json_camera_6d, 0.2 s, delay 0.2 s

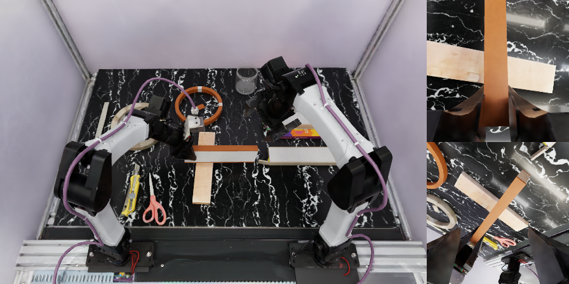R 134 -49 887, -10 27 96, 54 83 -18, 86. L -64 39 968, 79 34 51, 11 74 -66, 22. Camera 949, -2 -52 -85
{"right": {"position": [0.134, -0.049, 0.887], "rotation": [0.839, -0.495, 0.226, 0.535, 0.826, -0.175], "gripper": 0.086}, "left": {"position": [-0.064, 0.039, 0.968], "rotation": [0.601, -0.582, -0.547, 0.111, 0.739, -0.664], "gripper": 0.022}}

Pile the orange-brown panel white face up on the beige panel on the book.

{"right": {"position": [0.131, -0.047, 0.898], "rotation": [0.852, -0.486, 0.193, 0.518, 0.835, -0.184], "gripper": 0.087}, "left": {"position": [-0.027, 0.016, 0.955], "rotation": [0.388, -0.835, -0.391, 0.268, 0.508, -0.819], "gripper": 0.000}}
